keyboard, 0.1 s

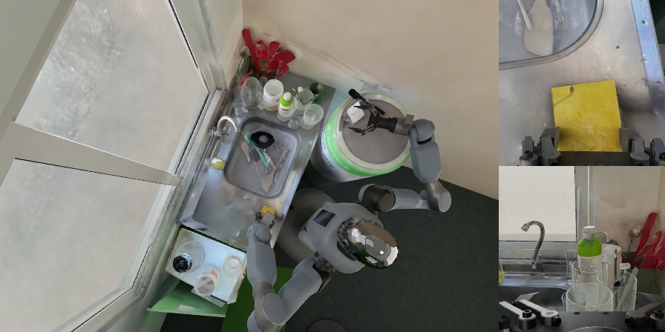R 451 1187 383, -93 24 28, 29 1 96, 103. L 68 1440 -88, 14 97 20, 86 -2 -51, 63. Camera 1454, -1 99 13, 100 1 0

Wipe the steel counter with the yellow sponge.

L> a15 w5 x20
